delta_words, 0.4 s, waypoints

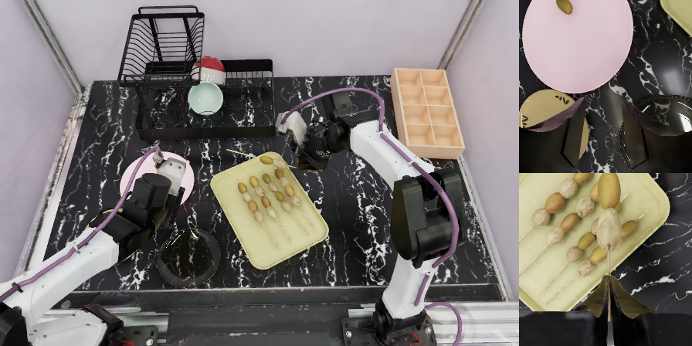R 91 827 536, -64 75 18, 26 0 96, 2. L -240 840 431, 3 66 75, 94 25 -25, 38. Camera 956, -1 85 53, 100 1 0

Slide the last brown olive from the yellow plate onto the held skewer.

R right 2 up 1 tipaway 0 close 2 L left 142 down 41 near 58 tipnear 4 ccw 43 tipright 13 open 1
